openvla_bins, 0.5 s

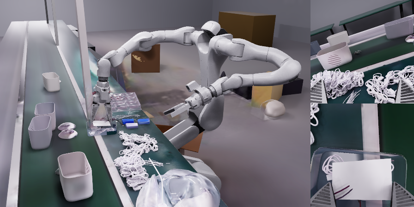R -319 105 1914, -8 98 20, -95 -1 -32, 97. L 70 54 1656, -87 45 -19, -23 -4 97, 119. Camera 819, 0 -94 -34

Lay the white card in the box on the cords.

127 137 132 129 143 130 202 128 128 128 128 128 128 253
